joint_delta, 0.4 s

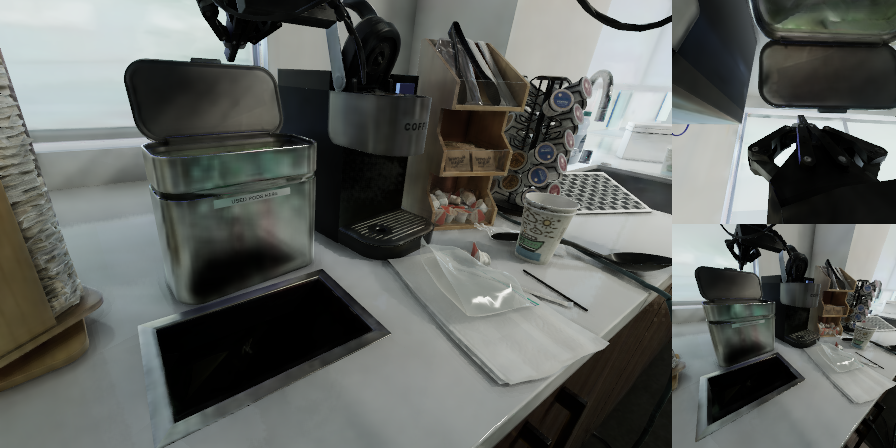R joints 15 44 9 -51 -27 140 28, 883 279 346, 74 5 -67, -7 100 0, 1. Camera 284 482 320, 73 -53 -42, -57 -82 5

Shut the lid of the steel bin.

R489412497338473568548499
